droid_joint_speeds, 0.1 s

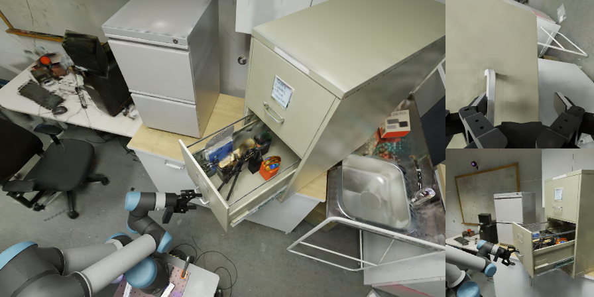R joints -196 -111 154 -189 -129 102, 330 -117 184, 45 -79 -43, -38 27 -89, 85. Camera 20 -354 1150, 53 20 -82, 35 -94 0

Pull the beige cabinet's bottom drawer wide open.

[0.11, -0.21, 0.07, 0.20, -0.08, 0.08, 0.00]
